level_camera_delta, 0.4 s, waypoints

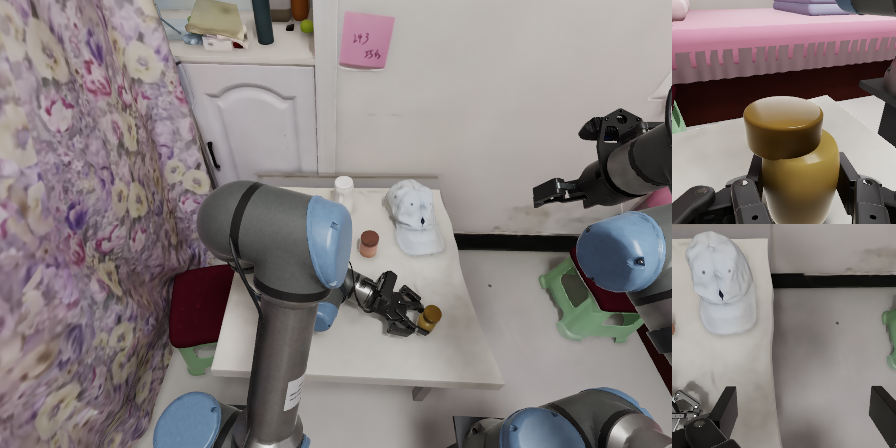R 432 477 450, 3 88 46, 100 -2 -4, 87. L 242 855 373, 90 26 -36, -37 0 -93, 49. Camera 896, 0 77 64, 100 0 0

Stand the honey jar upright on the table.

L500504500500500500460
